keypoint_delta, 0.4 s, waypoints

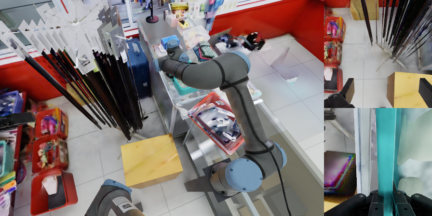R 97 958 792, 10 99 -14, 92 -4 39, 9. L -438 424 182, -16 87 47, 94 0 34, 88. Camera 1046, 0 87 49, 100 0 0

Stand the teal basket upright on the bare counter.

R499505499509500504493500497
